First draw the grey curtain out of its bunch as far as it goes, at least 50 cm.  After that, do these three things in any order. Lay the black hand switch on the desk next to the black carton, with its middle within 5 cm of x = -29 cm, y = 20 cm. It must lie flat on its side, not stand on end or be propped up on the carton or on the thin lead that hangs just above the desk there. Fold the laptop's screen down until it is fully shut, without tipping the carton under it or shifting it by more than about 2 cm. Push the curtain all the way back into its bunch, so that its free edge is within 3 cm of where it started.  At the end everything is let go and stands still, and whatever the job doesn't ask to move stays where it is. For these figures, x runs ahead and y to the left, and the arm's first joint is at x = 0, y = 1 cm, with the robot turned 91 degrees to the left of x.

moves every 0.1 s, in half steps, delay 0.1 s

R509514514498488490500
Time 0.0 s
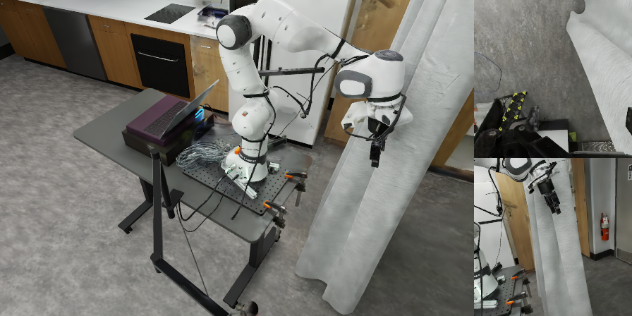C545 R618675428518597486550503586087e507594504

R517528531496478482500
R523542545495468473500
R518550556495464468500
R512550562495462465500
R508546564495462465500
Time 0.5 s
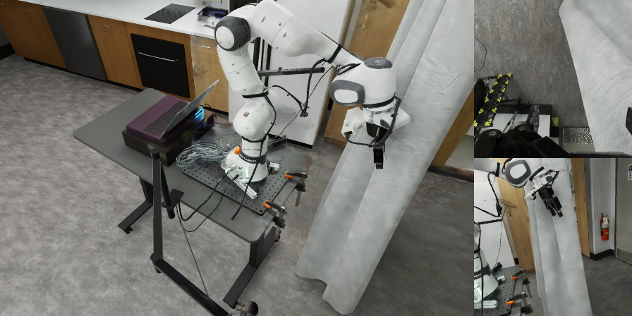C545 R624681433531594487537501593087e504595502

R506542562494464466500
R504536557495466470500
R501528548495472473500
R496516535497480480500
R496512530500484483500
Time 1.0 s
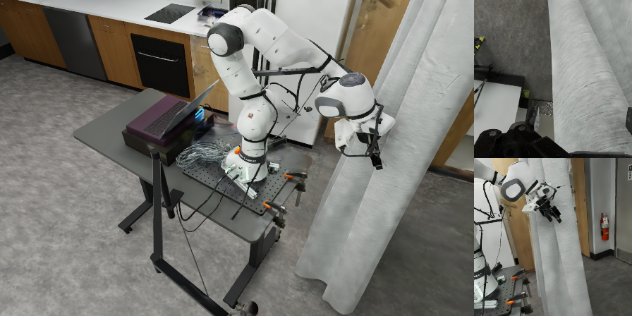C545 R627689442550586492517499599087e498596498

R497508525498486484500
R499508524498486484500
R499508524498486484500
R497510525500486486500
R496508524500486486500
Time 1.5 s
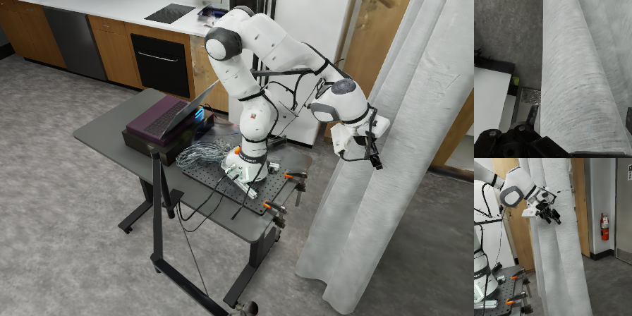C545 R629691444555583495510500599087e496596494

R497506523498488487500
R495502517500492489500
R493498516500494492500
R492496511501496493500
R492494509500498494500
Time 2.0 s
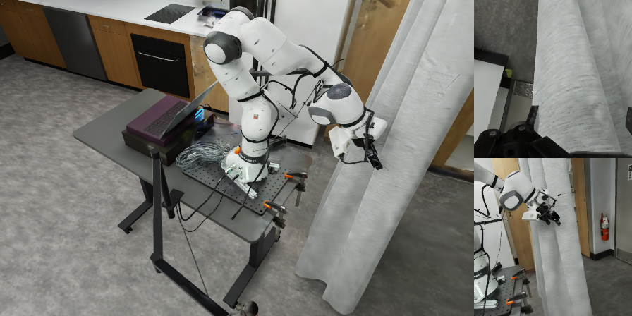C545 R629693446558581497505500600087e495597490

R492494509500498494500
R492496509
R492496509
R493496507
R494498503
